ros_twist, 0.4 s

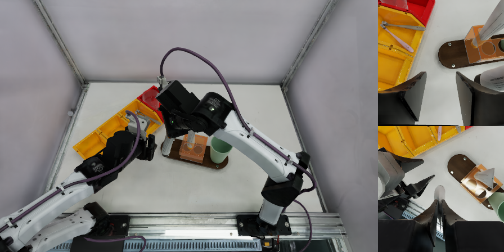R 240 49 299, 49 41 -77, 45 -87 -18, 8. L 261 134 179, 80 -38 -46, -41 -91 4, 50. Camera -115 3 862, 55 -3 -83, -1 -100 3

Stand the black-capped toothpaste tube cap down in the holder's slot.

right_twist: {linear: {x: -0.014, y: -0.104, z: -0.002}, angular: {x: -0.13, y: -0.05, z: 0.01}}
right_gripper: {position: 0.000}
left_twist: {linear: {x: 0.052, y: -0.026, z: -0.030}, angular: {x: -0.03, y: 0.26, z: 0.36}}
left_gripper: {position: 0.050}
